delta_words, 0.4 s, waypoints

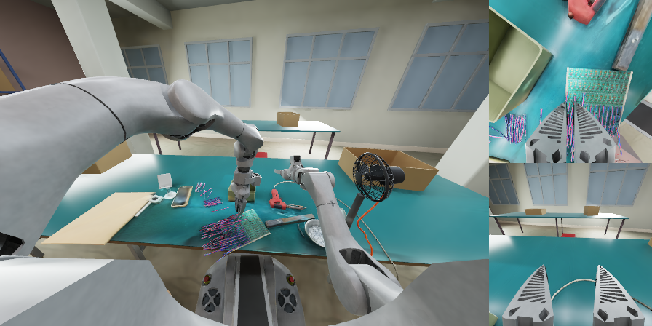R 260 447 756, 1 43 90, 100 0 -1, 119. L -28 537 504, -10 99 -5, 48 0 -88, 15. Base. Camera 572, 0 46 89, 100 0 0

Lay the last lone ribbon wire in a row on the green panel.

L left 125 up 10 away 33 tipaway 3 cw 10 tipright 6 open 2 B500500500
